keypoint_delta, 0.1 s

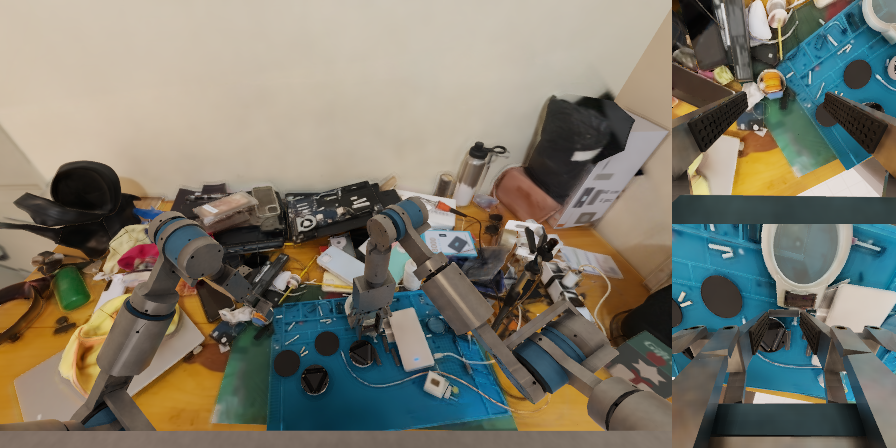R 77 707 375, 0 100 0, 95 0 31, 42. L -207 646 404, 14 97 22, 87 -1 -50, 93. Base. Camera 766, 0 67 74, 100 1 0

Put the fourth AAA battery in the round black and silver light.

R497500495504500500495500500 L500500500500501500499500500 B500500500
